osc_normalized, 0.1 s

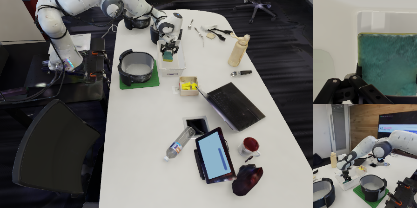R 685 132 39, -18 -4 -98, 98 -8 -18, 70. Camera 443 -1034 1120, 7 55 -83, 99 -13 0

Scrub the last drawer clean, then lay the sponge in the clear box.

[-0.001, 0.000, -0.018, 0.000, 0.000, 0.000, 0.30]
